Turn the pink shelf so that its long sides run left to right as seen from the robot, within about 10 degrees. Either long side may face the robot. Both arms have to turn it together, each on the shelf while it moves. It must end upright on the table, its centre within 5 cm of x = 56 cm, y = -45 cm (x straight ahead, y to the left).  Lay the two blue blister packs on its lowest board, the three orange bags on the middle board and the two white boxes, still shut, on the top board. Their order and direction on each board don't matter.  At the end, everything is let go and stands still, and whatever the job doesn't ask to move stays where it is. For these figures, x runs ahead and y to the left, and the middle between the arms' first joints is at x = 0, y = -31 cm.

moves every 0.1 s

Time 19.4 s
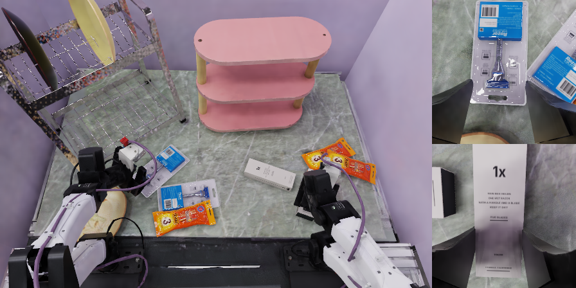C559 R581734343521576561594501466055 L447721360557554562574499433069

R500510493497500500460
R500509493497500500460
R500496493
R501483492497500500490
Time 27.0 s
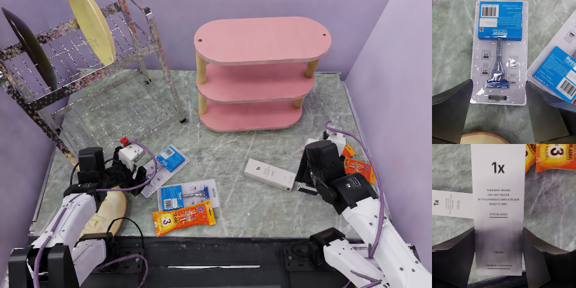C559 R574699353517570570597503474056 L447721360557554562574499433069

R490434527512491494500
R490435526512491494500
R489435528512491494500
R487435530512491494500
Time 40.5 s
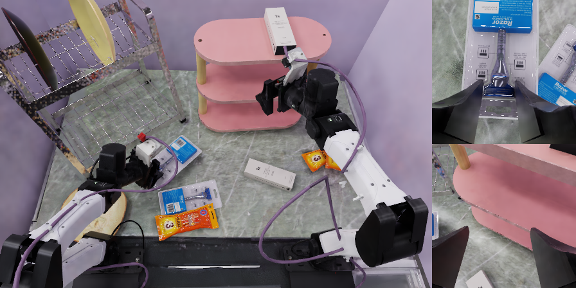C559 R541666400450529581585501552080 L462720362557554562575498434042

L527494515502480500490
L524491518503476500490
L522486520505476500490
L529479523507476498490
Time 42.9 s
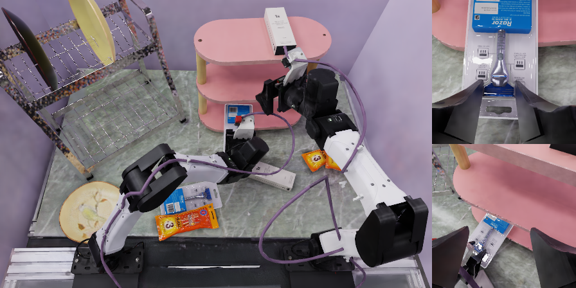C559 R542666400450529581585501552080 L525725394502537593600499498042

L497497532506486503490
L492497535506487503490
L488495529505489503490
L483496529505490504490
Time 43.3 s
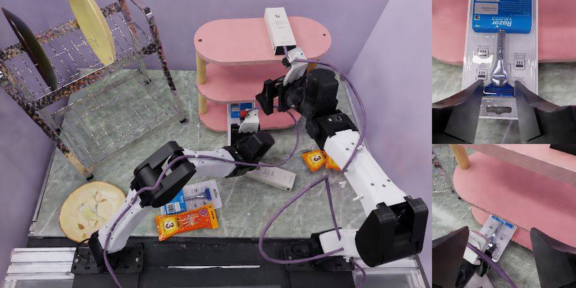C559 R542666400450529581585501552080 L528726402498535594600498503042

L483497526504491504490
L488497526504493504490
L490497523504493503490
L491498520504494503490
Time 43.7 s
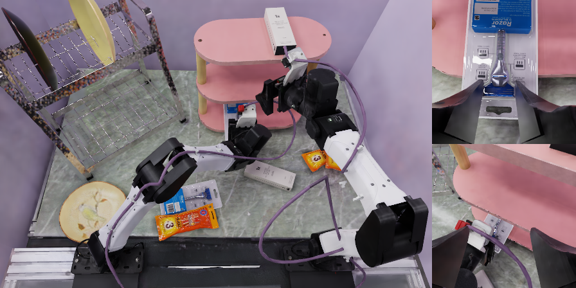C559 R542666400450529581585501552080 L525728408495535594600501506042

L492498516504495502490
L494498514504496501490
L495497513504495501490
L495498514504495500490
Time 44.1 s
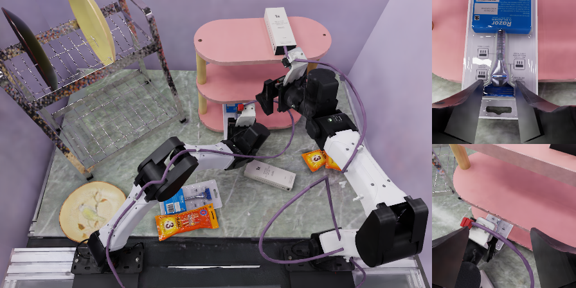C559 R542666400450529581585501552080 L525729410494535594600502505042

L495499513504495500490
L493500511503495500490
L492500509503495501490
L492501508503495501490
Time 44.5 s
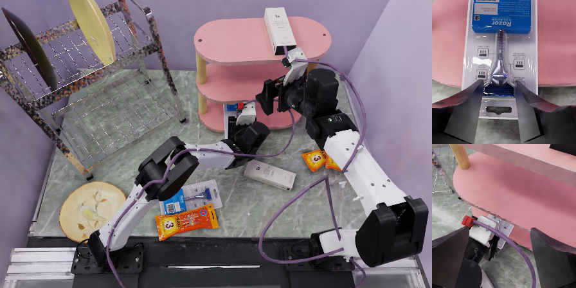C559 R542666400450529581585501552080 L525729411495533594600501505042

L492501508502495501490
L492501507502495501490
L492501507502495502490
L491501506502495502490
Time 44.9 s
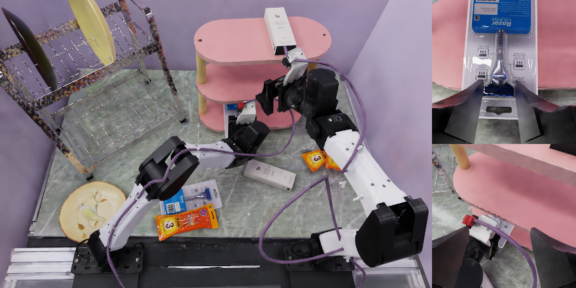C559 R542666400450529581585501552080 L526729413494533594600500506042

L492502504502495502490
L492502502501496502490
L494502501500497501490
L495502500
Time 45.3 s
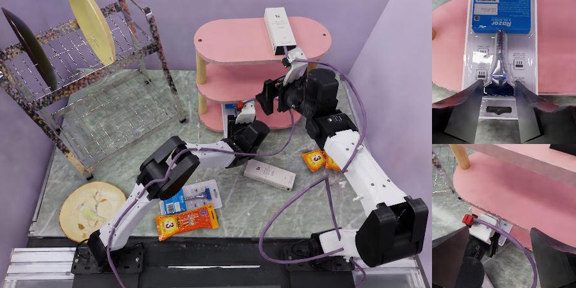C559 R542666400450529581585501552080 L524729414492531595600501509042

L497503499
L498503498
L499503498
L500503498
L500503498
L500502498
L500503498
L500503498
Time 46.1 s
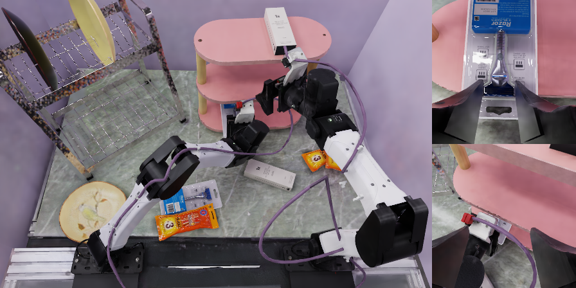C559 R542666400450529581585501552080 L524729414490531595599501510042

L500502498
L500502498
L500502498
L500502498499501501525
L500502498499501501525
L500501498499501501524
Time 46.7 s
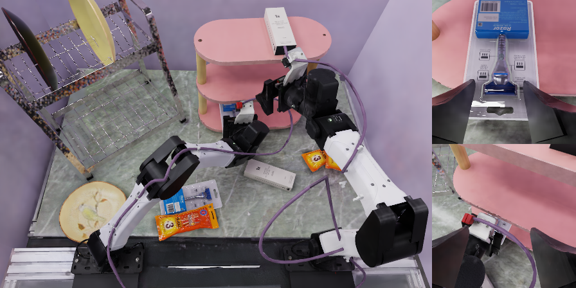C559 R542666400450529581585501552080 L523729413489532594599502510064

L502497500
L503492500
L502488500
L504483486
L505478472
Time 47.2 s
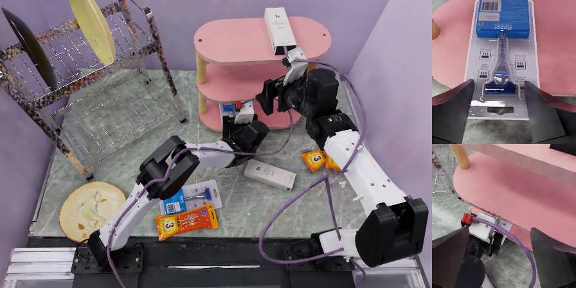C559 R542666400450529581585501552080 L523729413489532594599501511065

L504478472
L502478463
L502478458502502499500
L498478458502502498500
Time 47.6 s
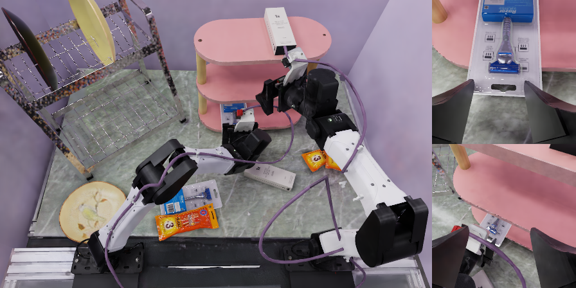C559 R542666400450529581585501552080 L522729405490534593599504510065

L487471470501506497500
L477465484499510496500
L470457496499512495500
L476442506500515492500
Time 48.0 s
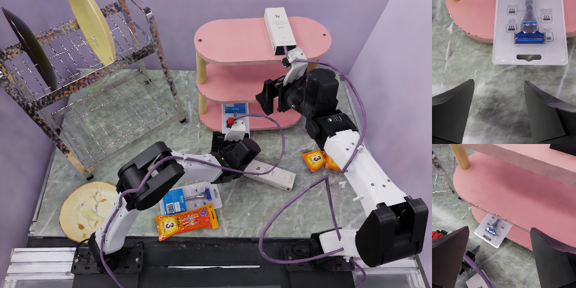C559 R542666400450529581585501552080 L512728394495542591600510501065

L482434512502517490500
L486435509501519492500
L489437506500520494500
L491439503500521496500
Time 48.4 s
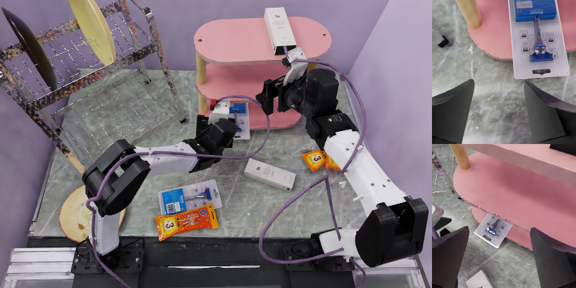C559 R542666400450529581585501552080 L504713397508545589599503489065

L490442501499521498500
L495457498500517499500
R493508491499496500508 L494458497500517499500
R487515482499491499508 L495454498500518499500
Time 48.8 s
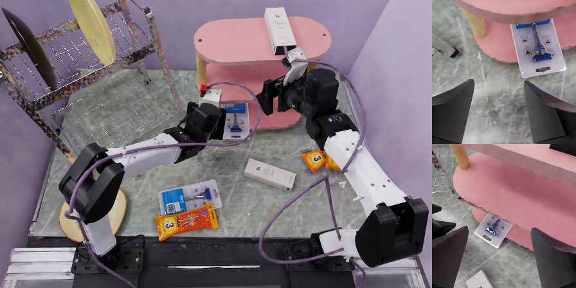C559 R542666400449529581585501553084 L499705397519550585597502477065

R481522473498486499506 L491444500500519499500
R482521477497487499500 L495443502503515497500
R477524474497485499500 L496436503505516496500
R475526471497483498500 L495438500504518497500
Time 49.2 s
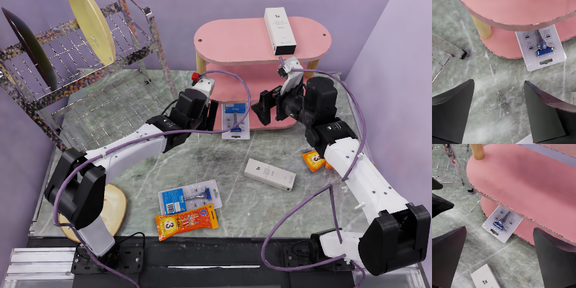C559 R538671394442530576580500561087 L494696398527554579594501467065

R472534464496480497500 L491438500503520498500
R477526471497484498500 L493444501504517497500
R477526471497483498500 L498454500506513497500
R476527469497482498500 L507465496507510497500
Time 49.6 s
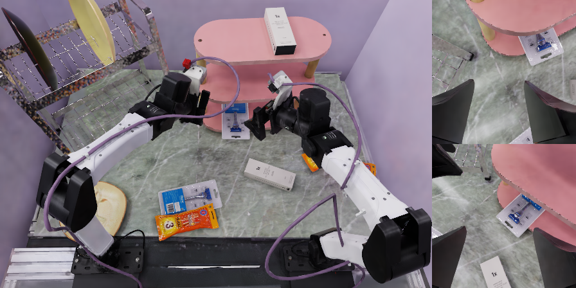C559 R532677386433533566570500571087 L488689399534558574591500458065

R473532463497480497500 L511472497507508497500
R477526469497483498500 L511470499509506496500
R478526469497483498500 L511468501510506496500
R478526468497482498500 L511467502510505495500
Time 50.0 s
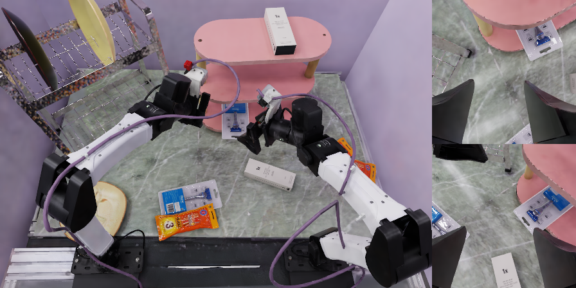C559 R526683378425535555559500581087 L489689397536559572590500456065

R474532462497480497500 L510468503510505495500
R479527468497483498500 L509472504509503495500
R479527468497483498500 L506479505507502496500
R480526468498483498500 L503491504503500498500
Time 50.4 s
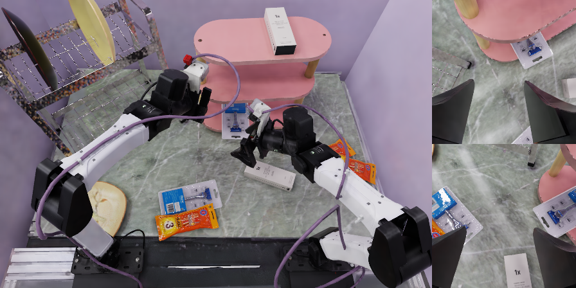C559 R520689370418538543547500588087 L491681398541551576588500452065

R475531462497480497500 L501500502
R480528467497483498500 L500505501
R481528468497483498500 L499506500
R481531467497483497500 L499506500
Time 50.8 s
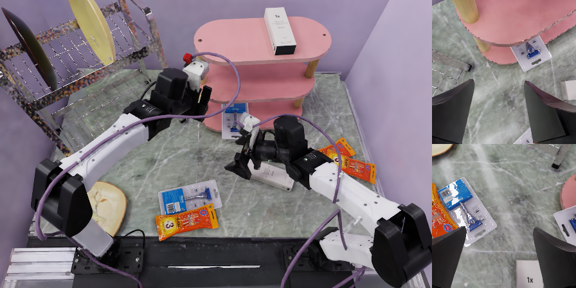C559 R514694362413539531534499594087 L491680398541550576588500452065

R477537461496480496500 L499506500
R482533467495483496500 L500506500
R483533468495484496500 L500506500
R483533467496483496500 L500506500
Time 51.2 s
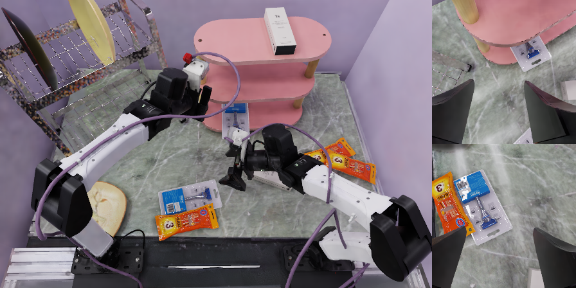C559 R508701354411542518520498598087 L491680398541550576588500452065

R478537460496480496500 L500506500
R485533466496483496500 L499506500
R486533466496484496500 L499505500
R485531466497483497500 L499504499
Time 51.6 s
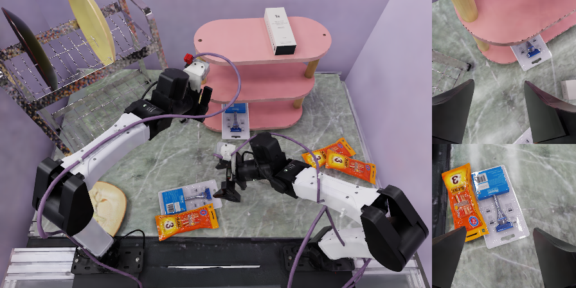C559 R502707346411544505505498600087 L491681398541551576588500452065

R482534461496481497500 L499502499
R486532465496483496500
R490528470496486496500
R492523474497488497500
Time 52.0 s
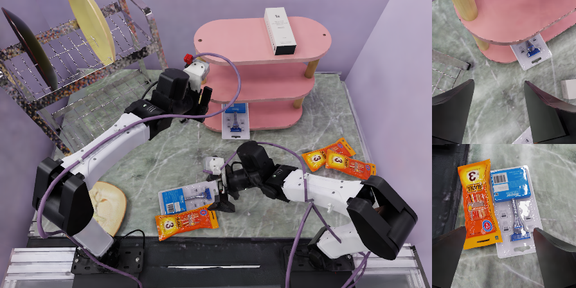C559 R497713338412547493492498600087 L491681398541551575588500452065

R492522474497488497500
R494522475496489497500
R496520478496490497500
R497518480496491498500
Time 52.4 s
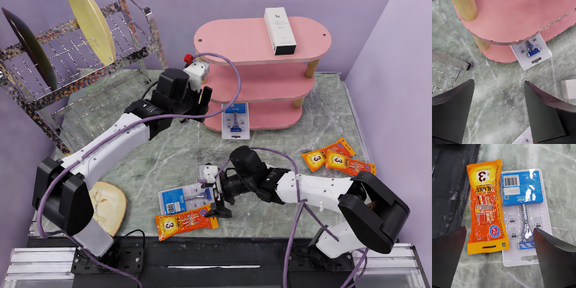C559 R494717334413548487484498599087 L491681398541551575588500452065

R498517481496492498500
R498516481496492498500
R499516481496492497500
R499517481495492497500
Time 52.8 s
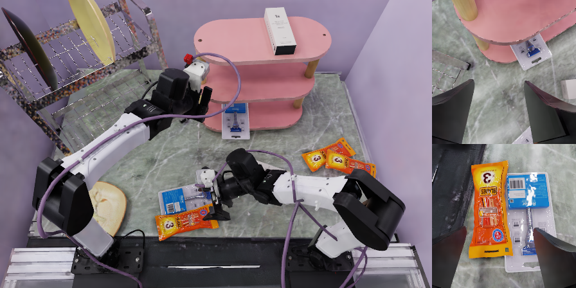C559 R493718332414548484480497598087 L491681398541551575588500452065

R501516483495493497500
R501513486495494497500
R502510488496495498500
R502509488496496498500
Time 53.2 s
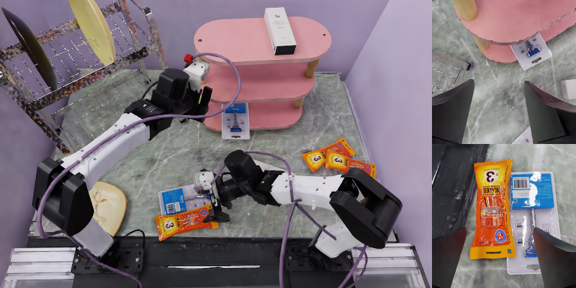C559 R492719331414549483479498598087 L491681398541551575588500452065

R502509488495496498500
R502509488495496498500
R503509490495496498500
R503507492496498498500
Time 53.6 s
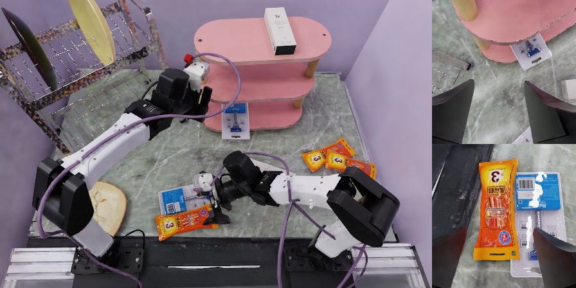C559 R492721330415549479476500597087 L491681398541551575588500452065

R503505495498499499500
R503503497
R503503498
R502502499
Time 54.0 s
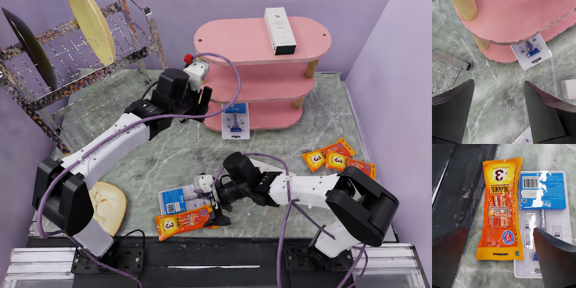C559 R493721329416549477475502597087 L491681398541551575588500452065

hold
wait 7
R496514500
R493529500
R492529501
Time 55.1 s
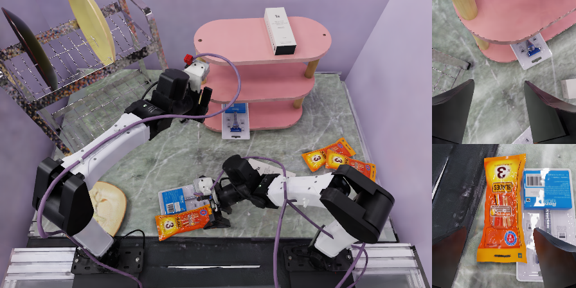C559 R493727327417550476474503597087 L491682398541552575588500452065

R494531503
R493522507502502502500
R492518509504502503500
R494518507503502502500
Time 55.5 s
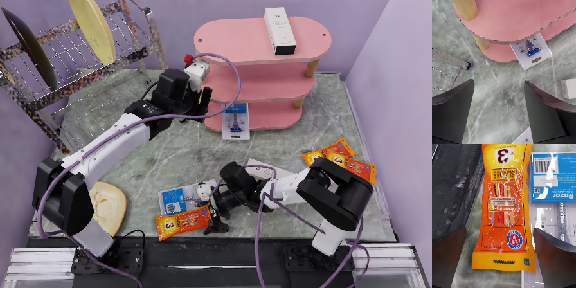C559 R492735327417550475474504596087 L491682398541552575588500452065

R495514507503501502500
R496513506
R499513504
R502513502
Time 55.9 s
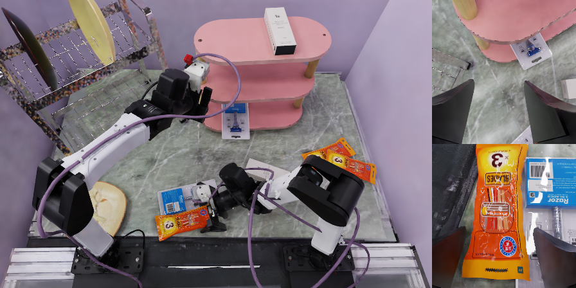C559 R490736328415547476473500596087 L491682398541552575588500452065

R504512501499502497460
R505512501499502496460
R505512500498502496460
R505512500498502496460
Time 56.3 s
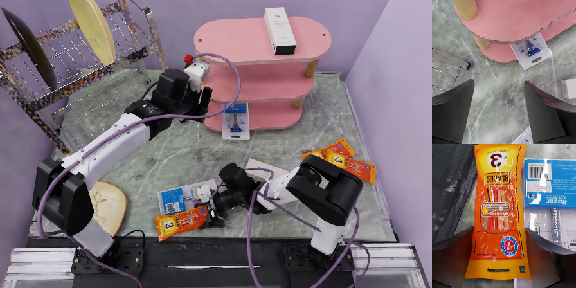C559 R489736328414546477473499596064 L491682398541552575588500452065

R505511500498502496460
R506510500498502495460
R507496499498502495490
R507482499498502495490
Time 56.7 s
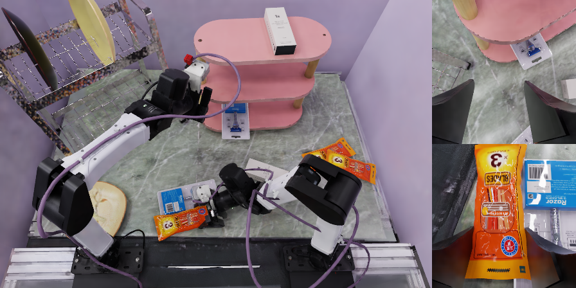C559 R489736328414546477473499596063 L491682398541552575588500452065

R506462499498502496490
R503443500499502497490
R496446504
R490455507502500504490
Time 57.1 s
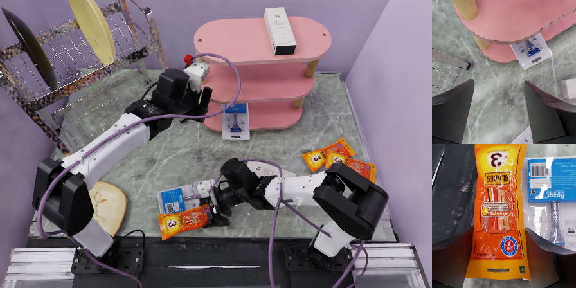C559 R493727327417551477476504597063 L491682398541552575588500452065

R491473505502499504490
R493483503501499503490
R490480506503499505490
R488477507504499507490
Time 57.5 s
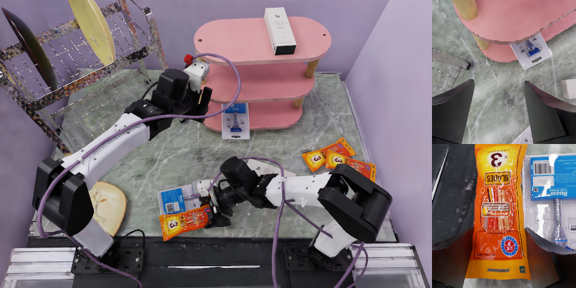C559 R494727327419554476476507597063 L491682398541552575588500452065

R488477508504499507490
R490481506504499507490
R493485503503499505490
R496491501502499504490
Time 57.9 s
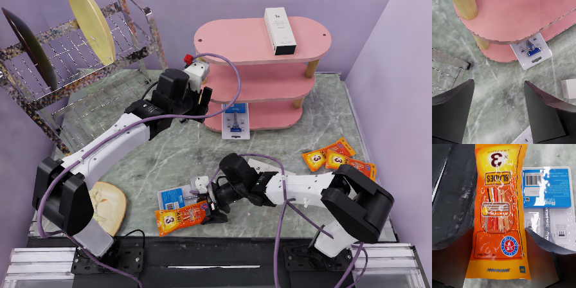C559 R491723328417551477476503597063 L491682398541552575588500452065

R497494501501499503490
R498496500
R499498500
R499498499
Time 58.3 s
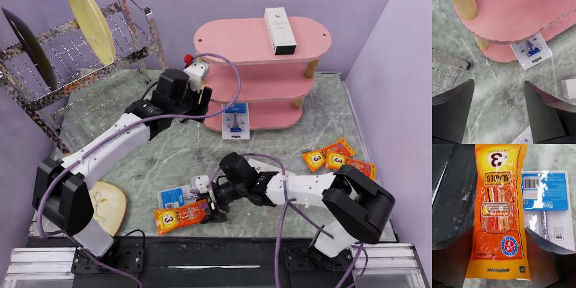C559 R491722328416550477475502597063 L491682398541552575588500452065

hold
hold
hold
hold
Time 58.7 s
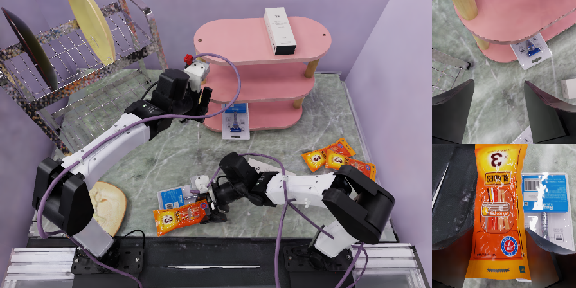C559 R491722328416549477475502597063 L491682398541552575588500452065

hold
R509496510500508501490
R518491520500515502490
R529488526500521503490
R540493530499526502490
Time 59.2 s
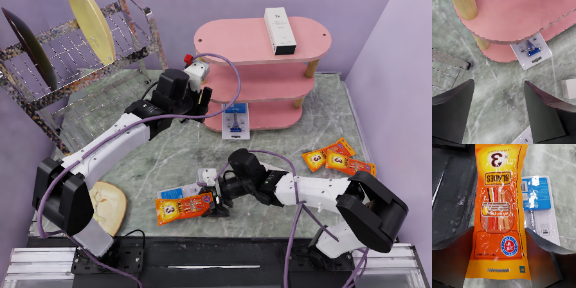C559 R494715333411544486484499599063 L491682398541552575588500452065

R535504522497522499490
R536508520496523499490
R538509521496524499490
R536511518496522498490
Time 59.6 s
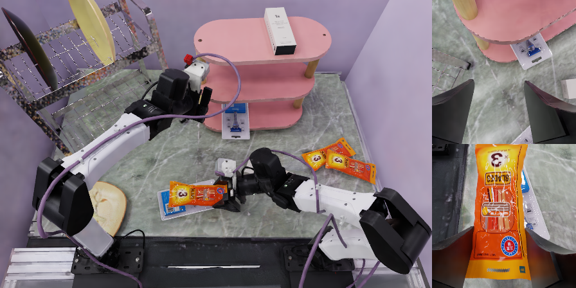C559 R504711339408540504504499600063 L491682398541552575588500452065

R538506521497523500490
R539505522497524500490
R537512518496521499490
R539510520496523499490
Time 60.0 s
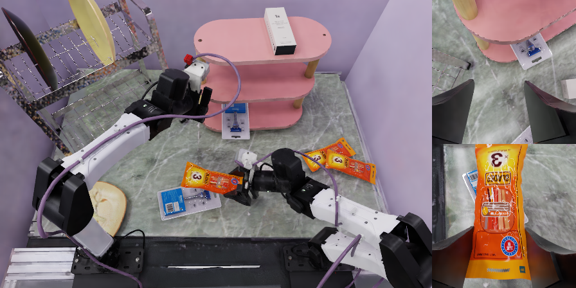C559 R512707344408534520520497598063 L491682398541552575588500452065

R540511520495523499490
R537515517494522498490
R539513519494523499490
R540513520493524499490
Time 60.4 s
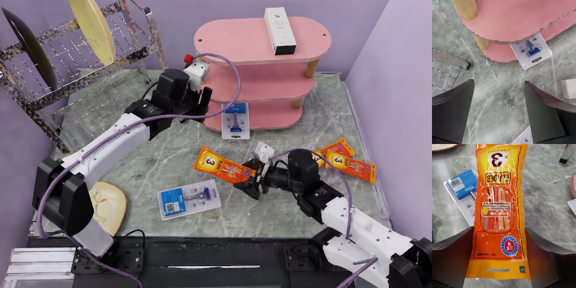C559 R522701351412528538539496592063 L491682398541552575588500452065

R536516518492522498490
R537513521493523499490
R536512522493524499490
R533514521492522499490
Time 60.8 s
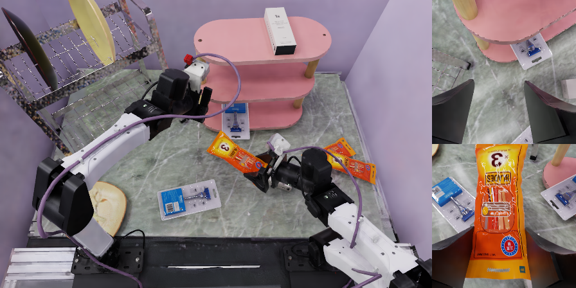C559 R530698357420525554555497583063 L491682398541552575588500452065

R533510526493524499490
R532505529494525500490
R528504528495523500490
R528494536497526501490
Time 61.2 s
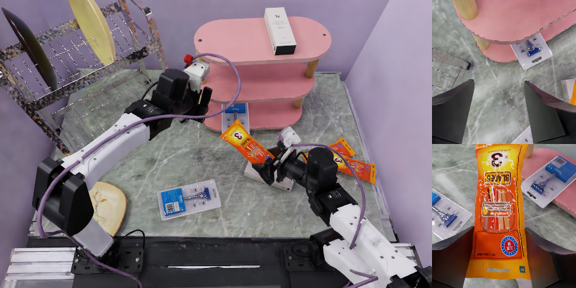C559 R537697363430525567569500572063 L491682398541552575588500452065

R527486543498528501490
R525480550500531501490
R524478553501532501490
R520485544501528500490
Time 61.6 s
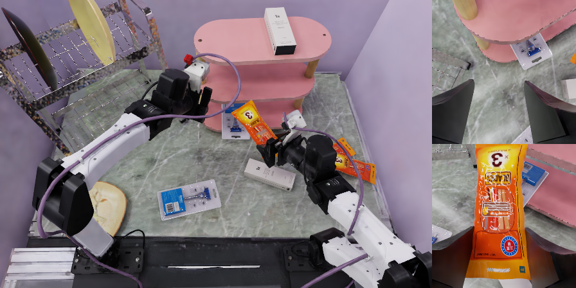C559 R542691375446525581583501555063 L491682398541552575588500452065

R516486543500527500490
R512481544501527500490
R510483538501523501490
R508486540501523500490
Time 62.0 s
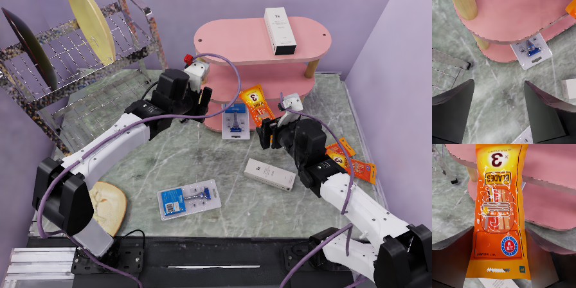C559 R542686385462525589592500540063 L491682398541552575588500452065

R507489541501524500490
R503489546500524499490
R501489547500524500490
R503492544500521500490
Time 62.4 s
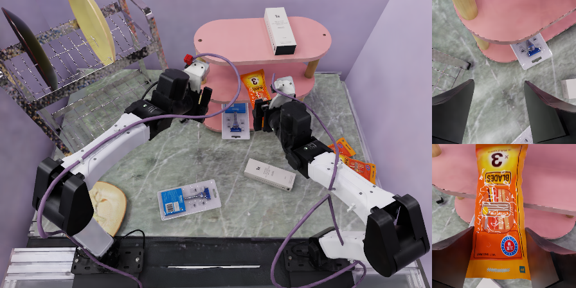C559 R540682398476526594597500525063 L491682398541552575588500452065

R504496541499519500490
R505504538499514499490
R506510534498511499490
R507513525498509498490
